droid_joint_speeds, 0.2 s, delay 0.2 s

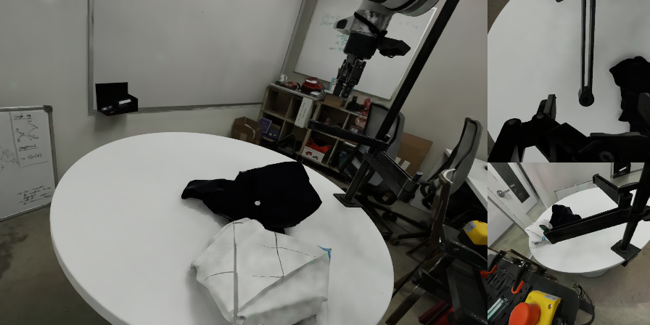R joints -10 24 -22 -104 10 127 -61, 560 -310 327, 0 0 -100, -46 89 0, 87. Camera 384 454 381, 44 -80 -41, -79 -56 26

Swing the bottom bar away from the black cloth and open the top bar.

[-0.01, -0.01, 0.02, -0.01, -0.01, 0.01, 0.01, 0.00]
